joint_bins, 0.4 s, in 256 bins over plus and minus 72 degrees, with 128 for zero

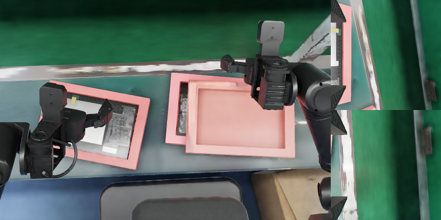R joints -18 -33 10 -118 -116 62 -88, 469 -216 127, 52 1 -85, -4 -100 -4, 108. L joints 7 45 13 -142 115 72 70, 372 215 154, 61 -14 -78, -22 -97 0, 108. Camera 161 19 1034, 19 -1 -98, -4 -100 0

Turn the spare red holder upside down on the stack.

121 113 146 124 122 107 131 255 129 130 128 127 127 125 126 255
